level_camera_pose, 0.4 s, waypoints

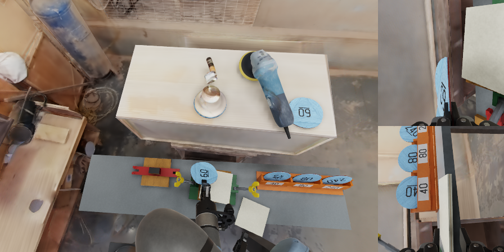R 236 1101 -160, 49 11 87, -6 99 -9, 28. L 35 864 69, -1 64 77, -11 77 -63, 5. Camera 1770, -3 94 35, 100 3 0
R559775210549511587494599491028 L509716267499564577489577437005

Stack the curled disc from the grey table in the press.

L521728256512557581502582442000
